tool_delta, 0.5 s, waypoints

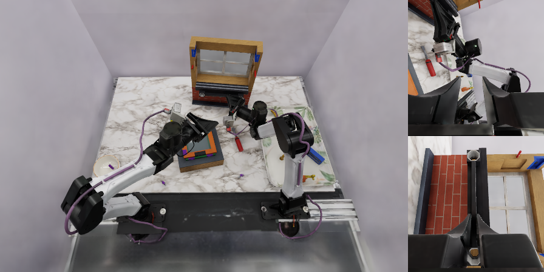R 121 813 680, -81 1 58, -1 -100 0, 8. L 33 685 440, 65 12 75, 33 -94 -14, 40. Camera 949, 0 87 50, 100 0 0

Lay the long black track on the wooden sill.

R500507500497500498492 L500500500500500500501
